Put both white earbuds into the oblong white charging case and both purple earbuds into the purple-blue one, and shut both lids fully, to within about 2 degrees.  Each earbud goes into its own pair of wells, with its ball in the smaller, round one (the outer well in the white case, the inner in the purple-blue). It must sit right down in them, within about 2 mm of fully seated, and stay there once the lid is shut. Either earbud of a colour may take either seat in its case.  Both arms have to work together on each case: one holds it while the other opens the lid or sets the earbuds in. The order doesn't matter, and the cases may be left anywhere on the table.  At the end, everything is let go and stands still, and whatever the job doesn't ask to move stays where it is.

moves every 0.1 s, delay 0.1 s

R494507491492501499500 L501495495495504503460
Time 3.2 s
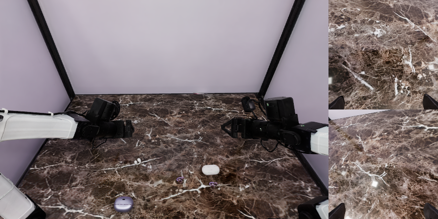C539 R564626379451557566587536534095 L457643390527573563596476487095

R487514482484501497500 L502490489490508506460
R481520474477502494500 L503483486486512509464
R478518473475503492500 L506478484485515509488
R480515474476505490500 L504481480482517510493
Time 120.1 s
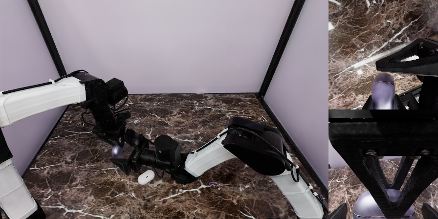C539 R458632357406504532533501595091 L460630358519598492593480468026

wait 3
R506502500501500501500
R510503500502500502500
R513504499502499502500
R512506498
R511505497
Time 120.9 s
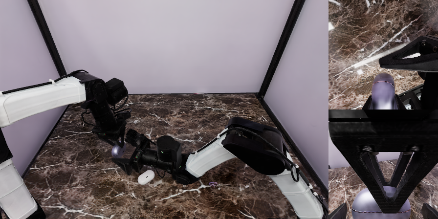C539 R460633357406503533533501594091 L460630359519598493592480468026

R511503496502499502500
R513503496503499502500
R513503496503499502500
R512502496503499502500
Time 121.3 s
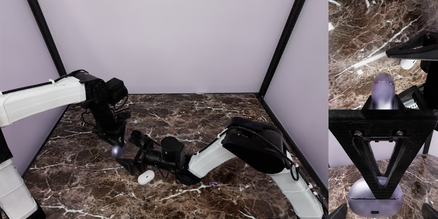C539 R463634358406501533533501595091 L460630359519598493592479468026

R509501497502499502500 L500500500495478501500
R506500496 L500500500491456503500
R505500497 L500500500487436504500
R505502497 L501500500484425505500
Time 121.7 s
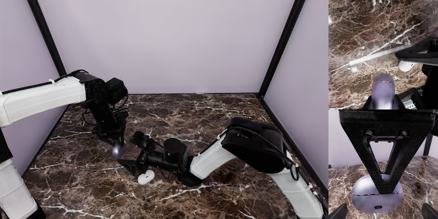C539 R464633357405499532532500595091 L460630359519598492598480493026

R505503497 L500500500483419505500
R505504497 L500500500483417505500
R504503498 L500501500482416505500
R502500499 L500501500482415505500
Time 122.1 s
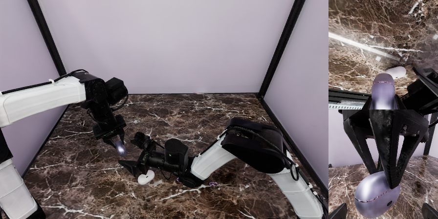C539 R465635357405500532532501595091 L460630359520598493578489562026

R500498500 L500501499487437504500
R500498500 L500501499491458503500
L500501500495477501500
L500501500497487501500
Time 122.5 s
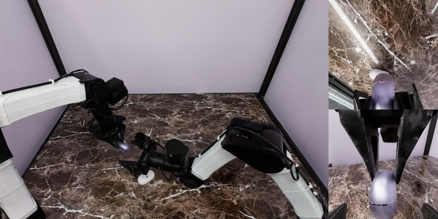C539 R465634356405499531531500595091 L460630359520598493540499592026

L500501500498492500500
L500501499499494500500
L500501500499496500500
hold
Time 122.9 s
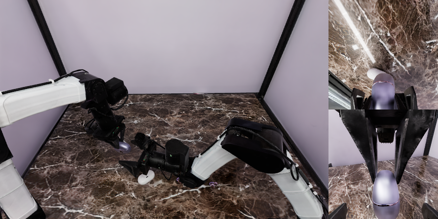C539 R465634356405499531531500595091 L460630359520598493533500594026

hold
hold
hold
R499500501502504500460
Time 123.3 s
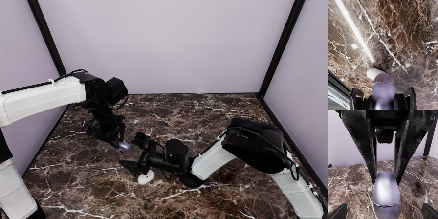C539 R465634356405499531531500595091 L460630359520598493532501595026

R499500502503508500460
R499500502503507500465
R499501502502506500490
R498501499501503500494
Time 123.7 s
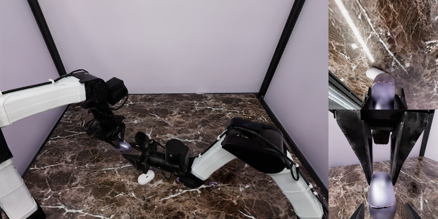C539 R465634358407498536536497593042 L461630359520598493532500595026

R498502498
R497502497501502500460
R497502497501502500460
R498502498500502501473 L499501497
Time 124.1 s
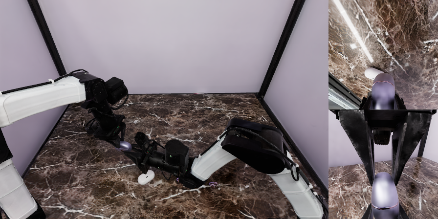C539 R465634358407498537537497593027 L461630360521598493533499594026

R498502499500501501473 L498501497
R498502499500501501473 L498501497
R498502499 L499501497
R499502499 L499501498
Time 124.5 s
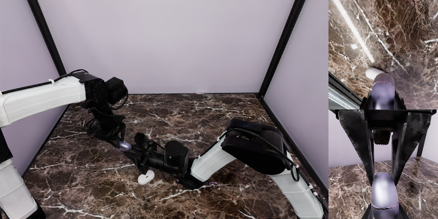C539 R465634358407498538538497593027 L461630359520598493534500594026

L499501498
hold
hold
R500499502
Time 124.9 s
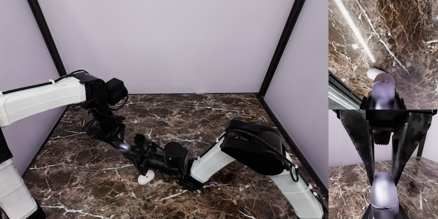C539 R465634357407498538538497593027 L460630359520598492534501594026

R500499502
R500499502
R500499502
R500499502
R500499502
R500499502
R500499502
R500500503507498497490
R501500504515497494490
R501501505521495491490
R501501504525494490490
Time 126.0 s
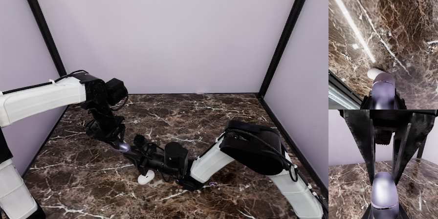C539 R465635357407498536536489593027 L460630359520598492533501594026

R501501504527494489490
R501500504528494488490
R501500504529494488490
R501500505529494488490
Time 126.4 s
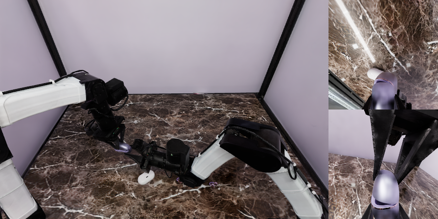C539 R466635358405498530528464589027 L460630359520598492533501594026

R501500505529494488490
R501499505529494487490
R501499505529494487490
R501498505528494487490
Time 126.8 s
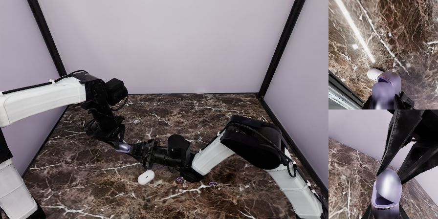C539 R466635360403499524519440578027 L460630359519598492533501594026

R502498504528494486490
R502498504528495486490
R503497503528495485490 L502499500
R503497504527495485490 L502499500
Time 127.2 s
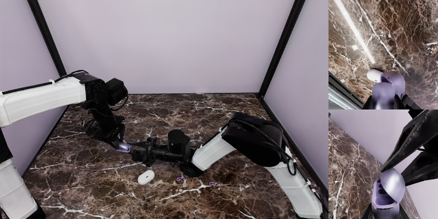C539 R466635361402501519511423563027 L460630359519598493533501594026

R503496504527495485490 L502499500
R503496504527495485490 L502499500
R503496504526495485490 L502499500
R503495505526496485490 L502499500
